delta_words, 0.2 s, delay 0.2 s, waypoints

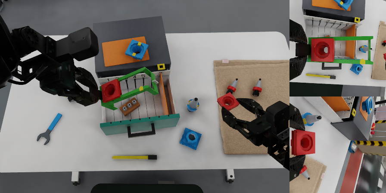R 279 715 273, -36 53 76, 89 -6 46, 52. L -140 561 248, 37 93 6, 17 0 -98, 26. Camera 850, -1 92 39, 100 1 0

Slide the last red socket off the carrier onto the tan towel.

R right 22 down 29 near 7 tipaway 1 cw 6 tipleft 1 close 41 L right 0 tipaway 0 close 26
